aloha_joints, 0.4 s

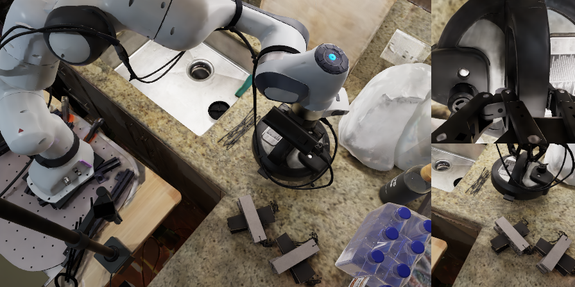R joints -27 34 -35 -89 22 116 -59, 560 399 287, 0 -1 -100, -99 12 0, 28. Camera 627 -63 1157, -24 33 -91, 81 59 0
[-0.469, 0.585, -0.607, -1.560, 0.377, 2.020, -1.036, 0.35]

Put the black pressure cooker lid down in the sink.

[-0.396, 0.501, -0.621, -1.682, 0.352, 2.070, -0.999, 0.01]
